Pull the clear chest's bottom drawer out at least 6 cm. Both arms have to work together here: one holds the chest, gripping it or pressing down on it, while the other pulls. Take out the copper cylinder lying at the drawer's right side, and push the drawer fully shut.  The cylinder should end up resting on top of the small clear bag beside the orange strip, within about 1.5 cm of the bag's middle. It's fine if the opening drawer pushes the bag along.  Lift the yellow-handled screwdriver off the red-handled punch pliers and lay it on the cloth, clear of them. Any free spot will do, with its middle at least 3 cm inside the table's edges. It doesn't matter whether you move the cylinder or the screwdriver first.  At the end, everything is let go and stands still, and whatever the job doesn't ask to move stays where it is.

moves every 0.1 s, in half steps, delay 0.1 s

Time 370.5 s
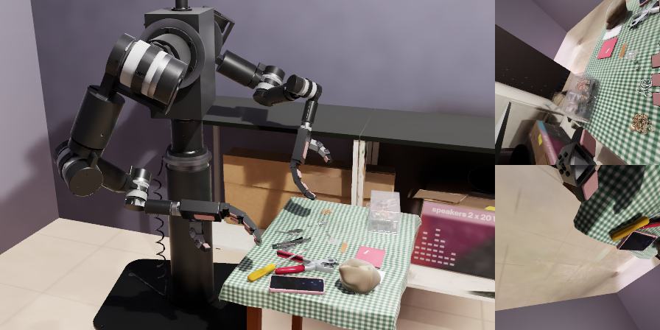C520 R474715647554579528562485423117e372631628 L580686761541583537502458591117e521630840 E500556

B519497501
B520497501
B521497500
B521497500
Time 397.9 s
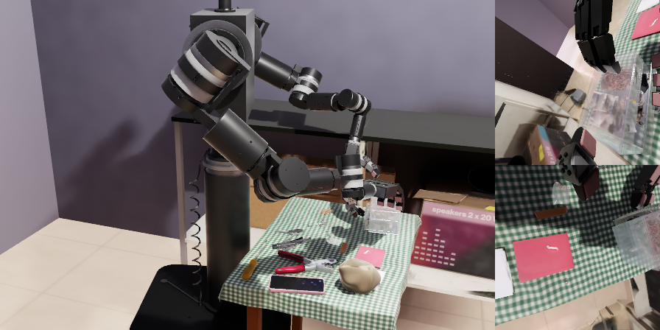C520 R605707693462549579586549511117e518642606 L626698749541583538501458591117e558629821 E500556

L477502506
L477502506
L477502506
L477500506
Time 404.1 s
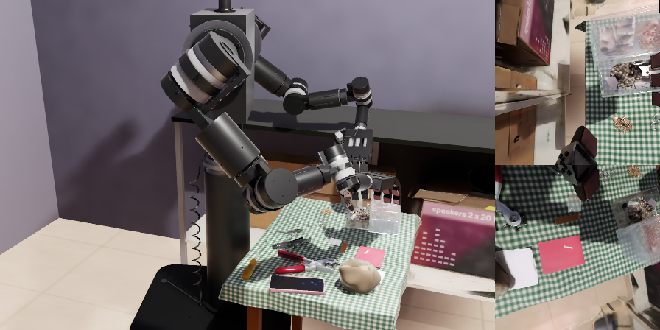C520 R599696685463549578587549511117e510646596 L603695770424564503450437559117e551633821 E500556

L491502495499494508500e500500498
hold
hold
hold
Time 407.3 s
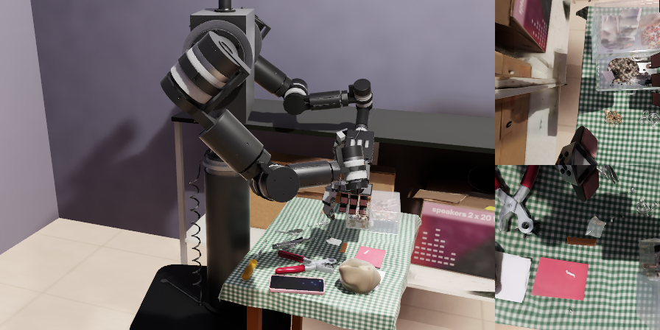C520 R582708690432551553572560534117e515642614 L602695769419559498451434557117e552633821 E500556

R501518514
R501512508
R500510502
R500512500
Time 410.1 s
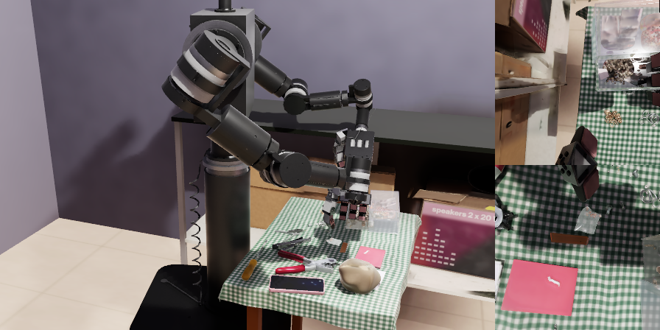C520 R583720697432551553572560534117e522636622 L602695769419559498451434557117e552633820 E500556

hold
R500492500
R500482498
R500480496e488516481
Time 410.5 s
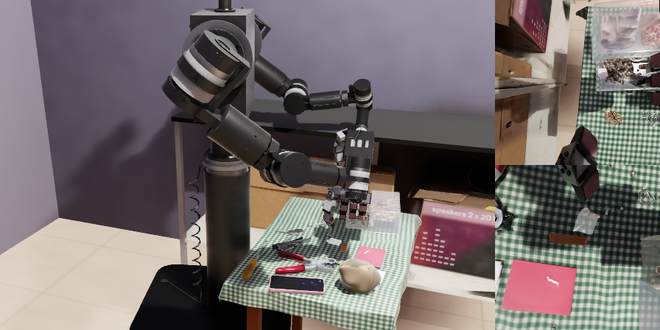C520 R583719697432551553572561534117e522636622 L602695769419559498451434557117e552633820 E500556

R500482498
R500492498
hold
R500500500500500500493
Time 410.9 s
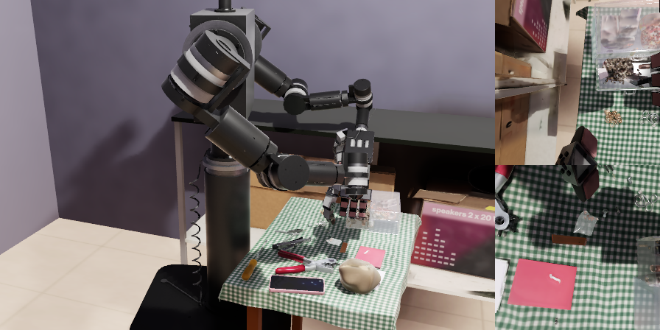C520 R583716697432551553572561534117e521638620 L602695769419559498451434557117e552633820 E500556

R500500500500500500493
hold
hold
hold
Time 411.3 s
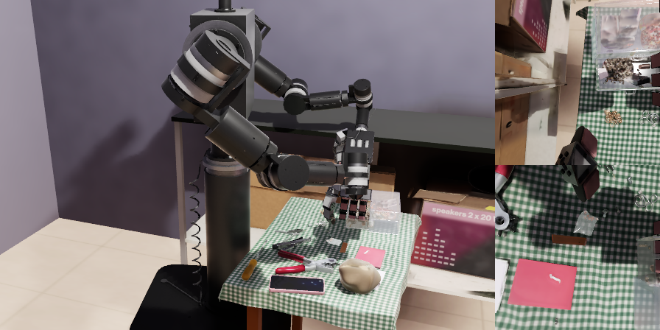C520 R583716697432551553572561534110e521638620 L602695769419559498451434557117e552633820 E500556

hold
R497502490502500500508 L498508496
R496504480504502500508 L497516490
R496504482 L495514490
R497504486 L495512492
R497502486502500500500 L497514492
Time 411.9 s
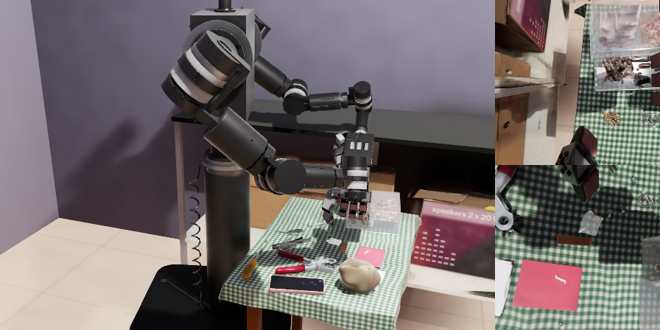C520 R582716694433550554572560534117e519640617 L601698767419559498451434557117e551634820 E500556

R497502486504500500500 L497514492
R497504488 L497510494
R497502494 L498510496
L498512498
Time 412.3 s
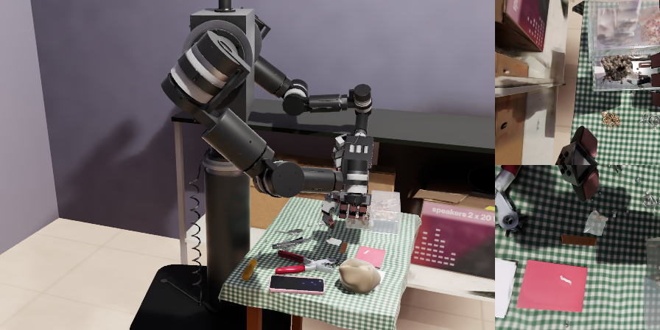C520 R582717691433550555573559535117e518640615 L600701766419559498451434557117e551634819 E500556

L498510500
L500508498
L500508498
L500508498
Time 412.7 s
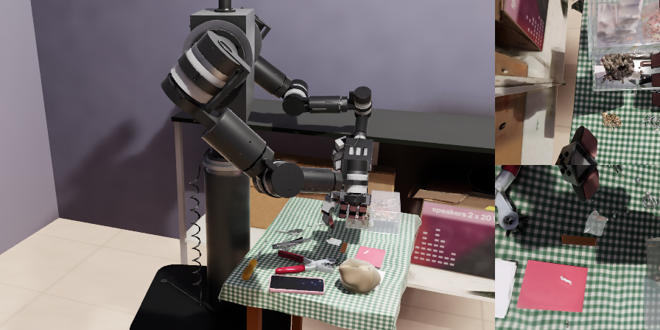C520 R582717691433550555573559535117e517641615 L600703766419559498451434557117e551634818 E500556

L500508498
L500506500
L500504500
L500504498
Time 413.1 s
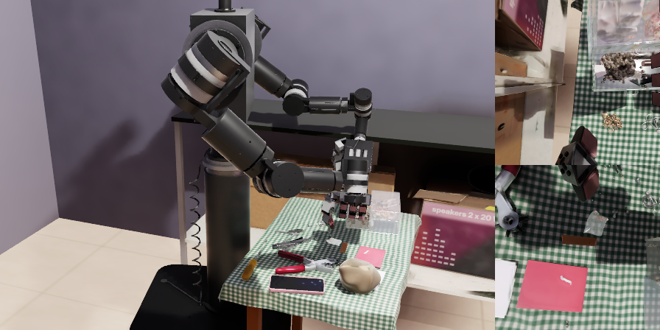C520 R582717691433550555573559535117e518641615 L600704765419559498451434557117e551634818 E500556

L500506498
L500506500
hold
L500504500
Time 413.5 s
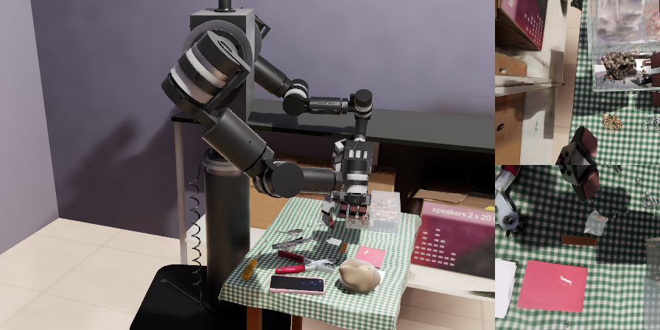C520 R582717691433550555573559535117e518641615 L600705765419559498451434557117e551634818 E500556

L500506498
L500504498
L500504500
L500504500
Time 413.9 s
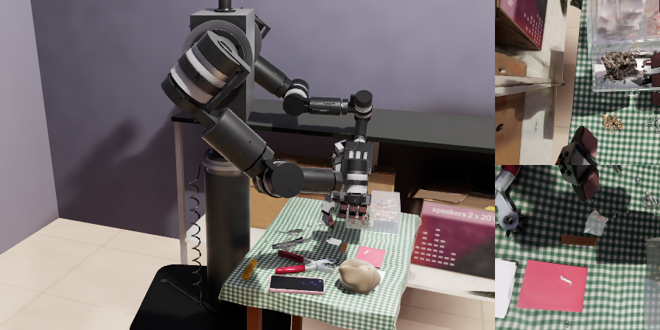C520 R582717691433550555573559535117e518641615 L600706765419559498451434557117e551633817 E500556

L500504498
hold
hold
hold
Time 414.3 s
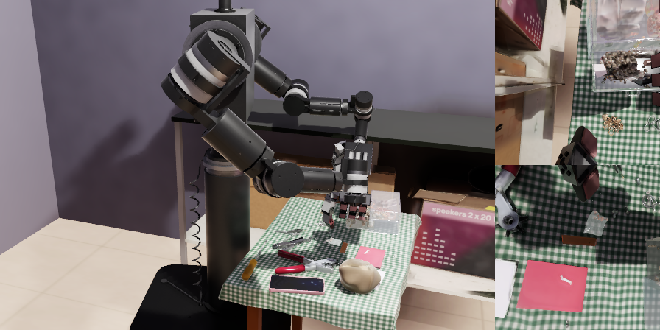C520 R582717691433550555573559535117e518641615 L600707765419559498451434557117e551633817 E500556

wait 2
L500506502
L500510502
L500508502
L500508502
L500510502
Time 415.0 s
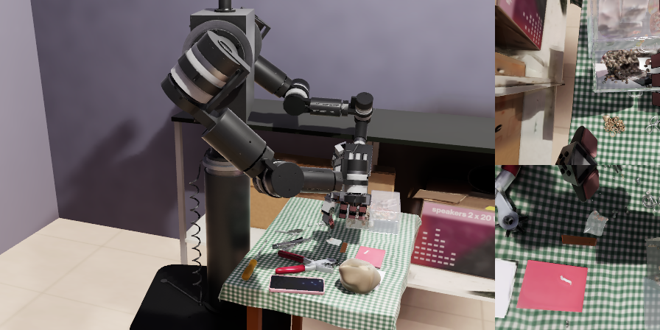C520 R582717691433550555573559535117e518641615 L600709765419559498451434557117e552633817 E500556

L500510502
L500510502498500500500
L500510502
L500510504
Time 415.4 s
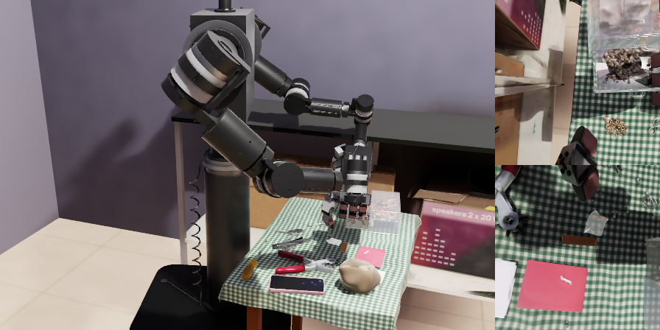C520 R582717691433550555573559535117e518641615 L600711766419559498451435558117e552633817 E500556

L500510504
R500506500 L500510502
R500512500 L500510500
R500512500 L500510500
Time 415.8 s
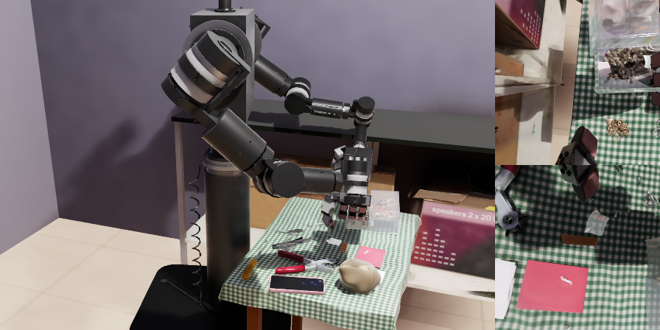C520 R582718691433550555573559535117e518640615 L600713766419559497451435558117e553632817 E500556

R500512500 L500510500
R500514502 L500510500
R500514502500500498500 L500512500
R500512500 L500510500
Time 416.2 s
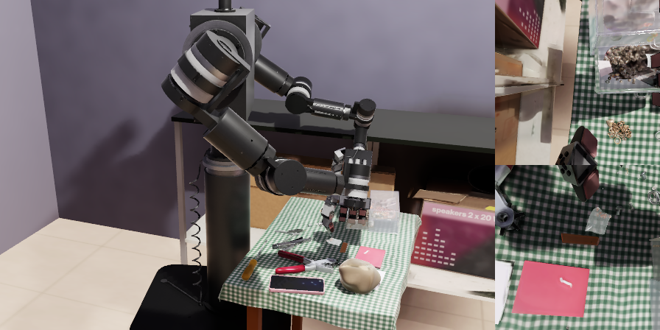C520 R582721691433550555573559535117e519639616 L600715766419559497451435558117e554631816 E500556

R498510500 L498508498
R500506502 L498504496
R500502504 L497502494
R500502504502500500500 L497502492
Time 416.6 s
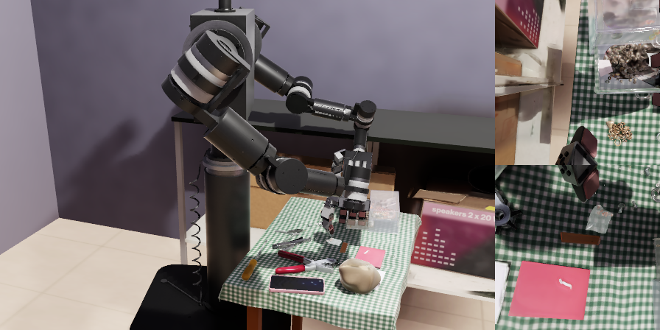C520 R582722691433550555573558535117e520639617 L600716765419559497451435558117e554631815 E500556

R500502504 L497502492
R500502504 L497502492498500500500
R500502504 L497502492
R501502506 L497502492
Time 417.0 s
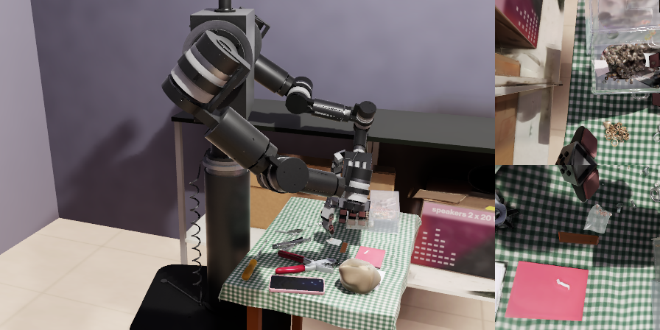C520 R582723692433550555573558536117e521638617 L600717764419559497451435558117e554631815 E500556

R501502506502500500500 L497502490
R500502504 L497502490
R500502504 L497502492498500500500
L498502496
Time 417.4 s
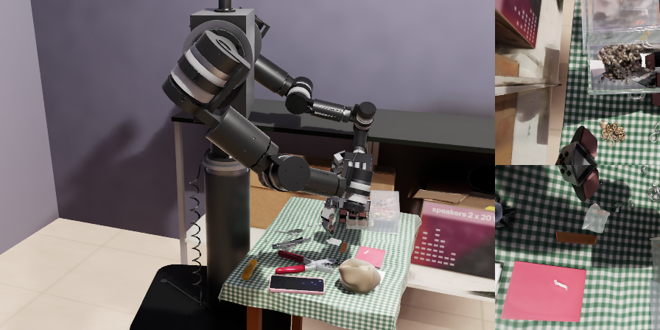C520 R582723693434550556573558536117e522637618 L599717762419559496450436558116e554631814 E500556

hold
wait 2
R500496500 L500496498
R500492502 L500492498
R500490502 L500492498
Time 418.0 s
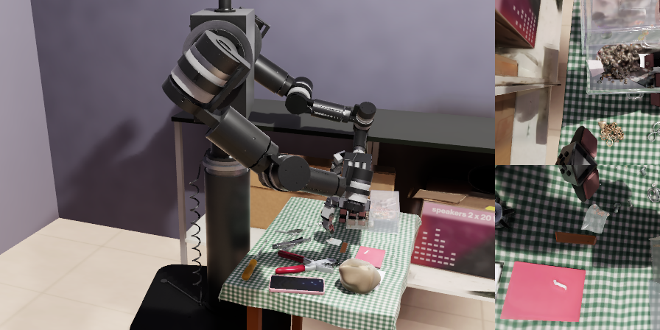C520 R582723693433550556573558536117e522637618 L599717762419559496451436559116e554631814 E500556

R500490502 L500492498
R500488504 L500486498
R500482504 L500482498
R500482504 L500482496
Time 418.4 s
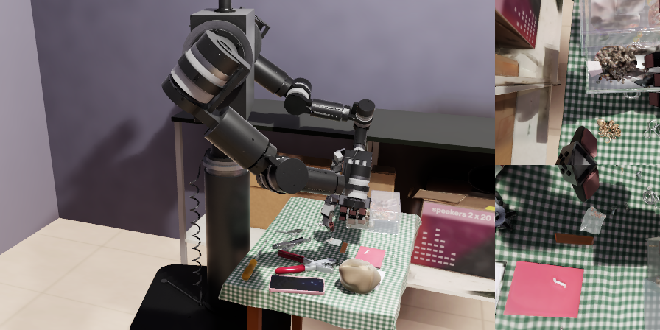C520 R582720694433550556573558536117e520639618 L599714761419559496451436559116e552632814 E500556

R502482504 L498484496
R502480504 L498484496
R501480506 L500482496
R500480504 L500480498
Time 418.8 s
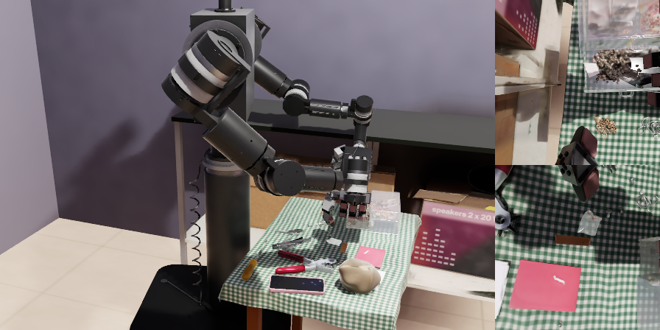C520 R582716694433550556573558536117e518640617 L599710760419559496451436559116e551633815 E500556

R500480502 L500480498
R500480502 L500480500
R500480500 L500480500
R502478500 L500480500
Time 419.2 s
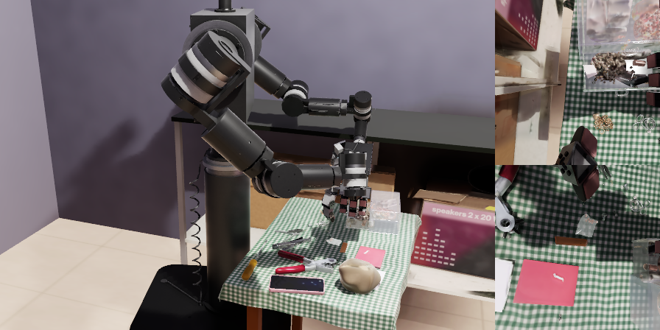C520 R582712695433550556573558536117e517641616 L599706760419559496451436559117e550634816 E500556

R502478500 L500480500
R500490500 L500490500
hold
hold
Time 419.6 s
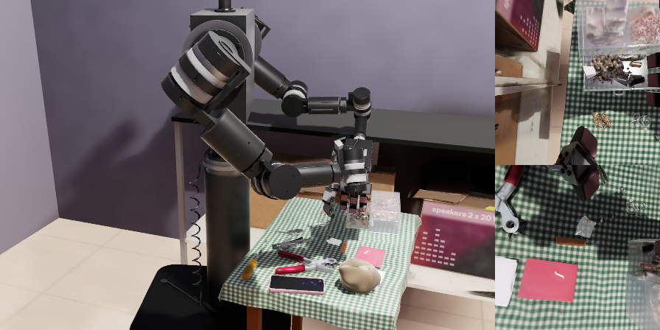C520 R583708695433550556573558536117e516642615 L599702760419559496451436559117e550634816 E500556

hold
R497496490 L503496512
R494490481502498502500 L506492521500502502500
R494492477 L506492523
R496496484 L506494517
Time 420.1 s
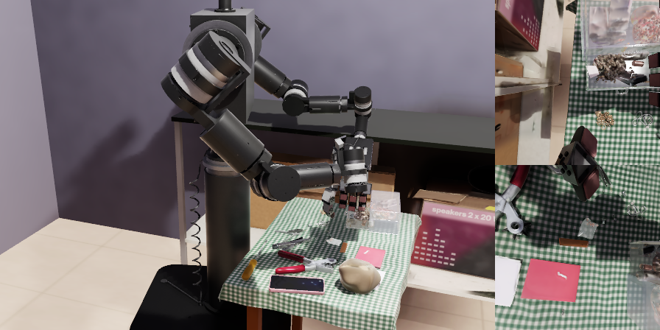C520 R581707692433549556573558537117e515642613 L599701763419558497452436559117e550634817 E500556

R496496496498498500500 L495496513500498500500
R496496504496496500500 L487496513500496502500
R497496506 L487500513500496504500
R496496504498496500500 L489500513
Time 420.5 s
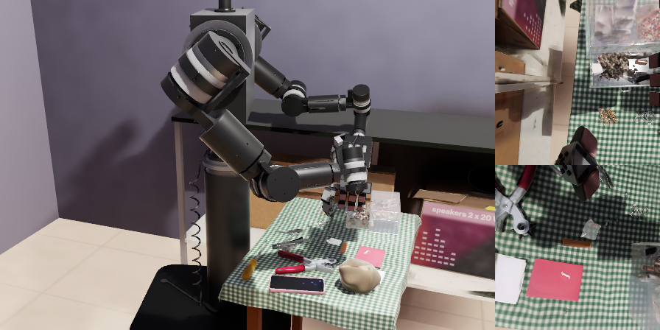C520 R581706691432549554572559537117e515642612 L598700766418557496452435558117e549635820 E500556

R496496504 L489500511500496502500
R496496504498498500500 L491500509
R496498502496496500489 L491500509498498500489
R498498502498496500489 L493500509498498502489
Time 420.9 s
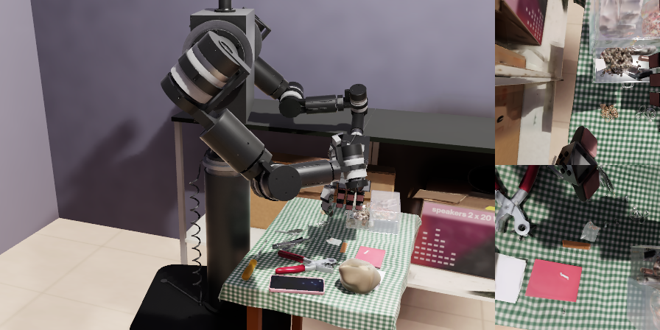C520 R580705692430550551571560538111e516642613 L596700768417556494451434557111e547637821 E500556

R498498504 L493500507
R496498504498498500500 L493500507
L494500505
L496500504500498500500
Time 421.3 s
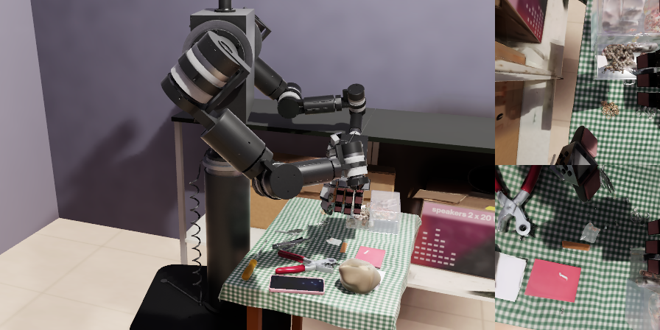C520 R579705692429550550570560539106e517641613 L594699769417555493451434557106e545638823 E500556

R498498502 L496500504
R498498502498498500500 L494500505498498502500
R498500502 L494500505
L496500504
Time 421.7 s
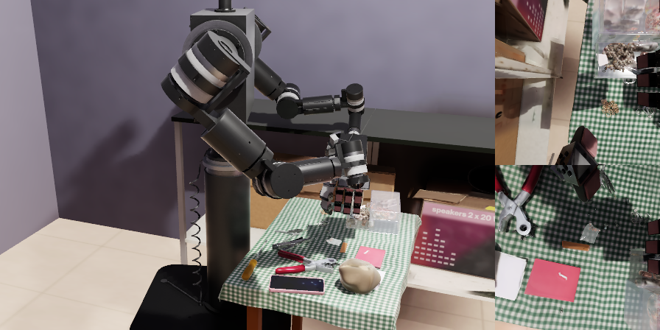C520 R579704693429551549570560539106e517641614 L593699770417554491451434557106e544639824 E500556

R498498502 L496500504
L496500504
R498498502498498500500 L496500504500498502500
R498498502498498500511 L496500504500498502511
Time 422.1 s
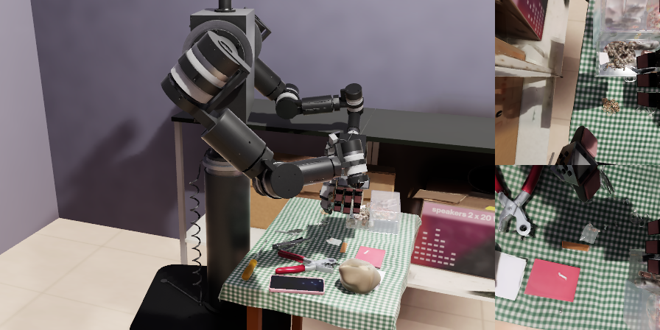C520 R579704693429551548569561539106e517641614 L593699771416554491451434557106e543639824 E500556

R498498502500498500511 L498500502500498500511
L496500502
L496500504
L498500504
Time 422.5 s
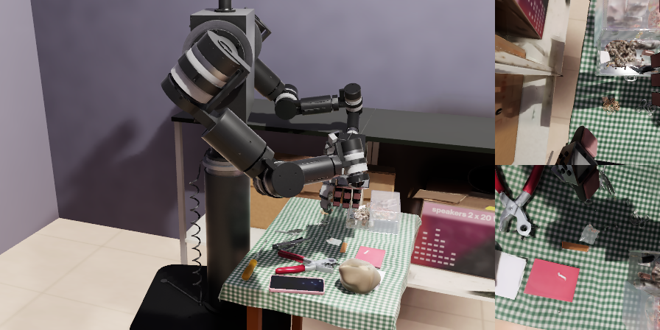C520 R579704693428551547569561539117e517641614 L592699771416554490451434557117e543640825 E500556

R498500502498498500500 L496500504
R498498502 L496500504
L498500502500498502500
hold
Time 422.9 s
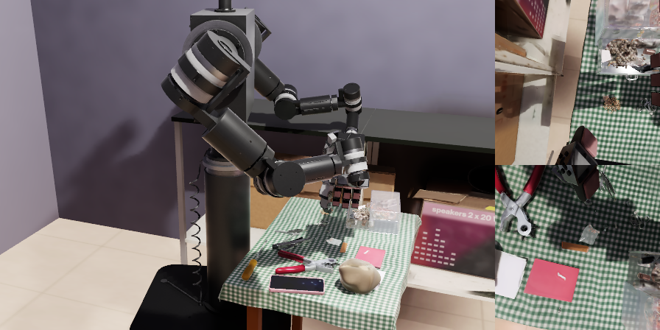C520 R578703693428551546569561539117e518641615 L591699772416553490451434556117e542640825 E500556

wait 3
B502503495
B503505490
B504508485
B506509482
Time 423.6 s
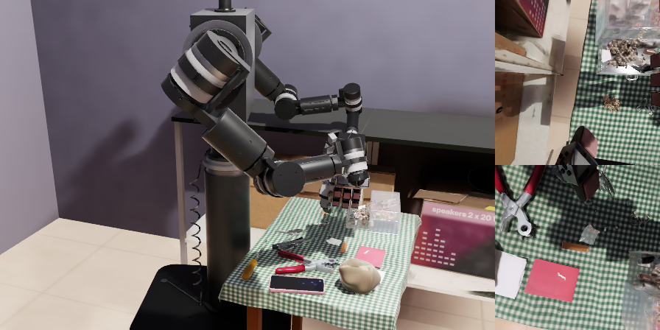C520 R578703693428551546569561539117e517641615 L592699772416553490451433556117e543640825 E500556

B506510480
B507511479
B507511478
B507511478
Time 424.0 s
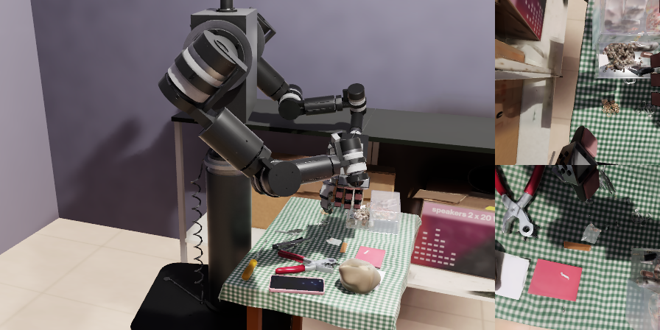C520 R579703692429551549570561537117e516641615 L595699770416553492453433558117e547640825 E500556

B507511478
B507511478
B506509483
B504506488
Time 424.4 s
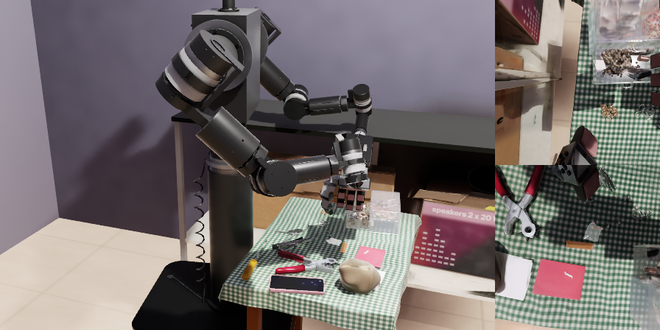C520 R580703691431551551571561535117e514641616 L598699768415553495455433559117e552640825 E500556

B503504493
hold
hold
hold
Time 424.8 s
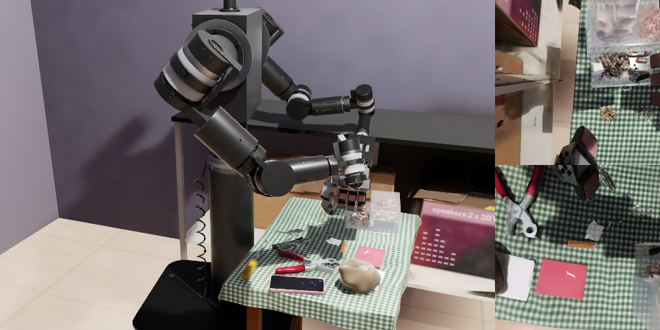C520 R580703690432551552572561533117e513640616 L600699767415553497456433560117e555640824 E500556

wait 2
R503508504 L502510498
R507516507 L503520495
R507518507 L503520493498500498500
R507518507 L505520493
